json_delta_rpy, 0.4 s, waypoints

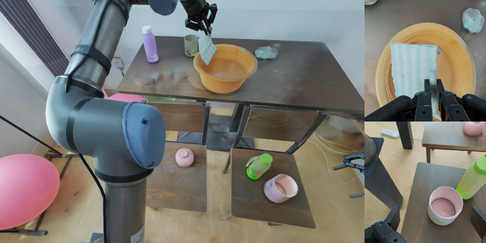R 280 -510 324, -7 64 -76, 100 8 -2, 87. L 788 -46 594, 31 -43 -85, -1 -89 45, 9. Camera 88 -4 914, 59 8 -81, 7 -100 -4

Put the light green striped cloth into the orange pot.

{"right": {"position": {"x": -0.2, "y": -0.2, "z": 0.0}, "grip": 1.00}, "left": {"position": {"x": -0.5, "y": -88.8, "z": -39.5}, "rotation": {"roll": -3.2, "pitch": -1.6, "yaw": 0.8}, "grip": 0.00}}
